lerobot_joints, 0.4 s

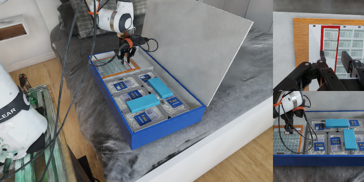R joints 32 66 12 -82 -9 143 -49, 480 462 111, -13 4 -99, -99 -7 13, 36. Camera 216 -453 682, 24 72 -65, 91 -40 -11
{"j1.pos": 31.6, "j2.pos": 66.0, "j3.pos": 11.5, "j4.pos": -81.7, "j5.pos": -8.6, "j6.pos": 143.1, "j7.pos": -49.5, "grip.pos": 40}

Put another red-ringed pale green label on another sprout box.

{"j1.pos": 31.9, "j2.pos": 68.1, "j3.pos": 11.4, "j4.pos": -80.1, "j5.pos": -8.6, "j6.pos": 144.0, "j7.pos": -49.4, "grip.pos": 41}
